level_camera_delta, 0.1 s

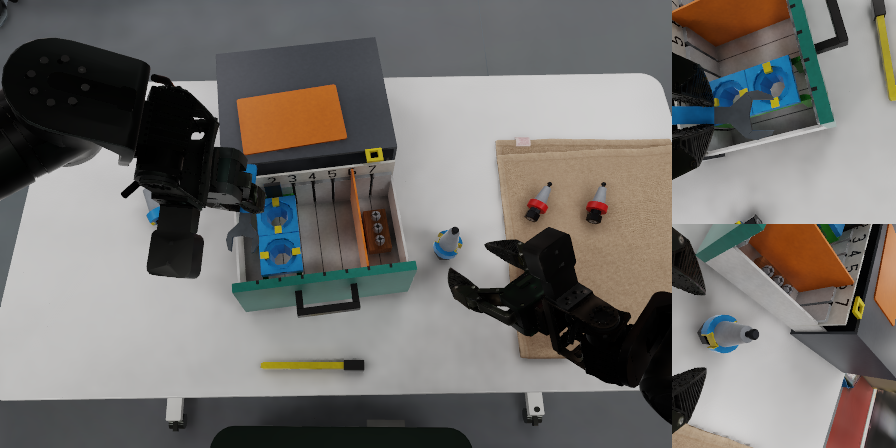R 197 775 269, -42 64 64, 83 0 55, 67. L -137 680 316, 12 98 17, -99 10 13, 17. Camera 850, -1 92 39, 100 1 0

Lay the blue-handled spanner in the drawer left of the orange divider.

R500500500500500500499 L539500504495492495483
